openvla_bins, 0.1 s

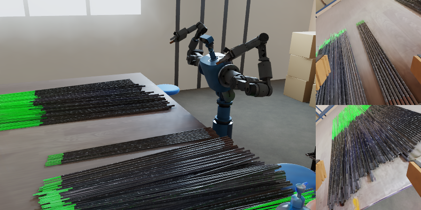R 119 -567 2549, -85 51 -10, 0 19 98, 68. L 353 -248 1644, -88 48 -6, -4 7 100, 68. Base. Camera 770, 0 -94 -34

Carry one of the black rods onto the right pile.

128 128 128 128 128 128 255 128 128 128 128 128 128 255 131 126 128
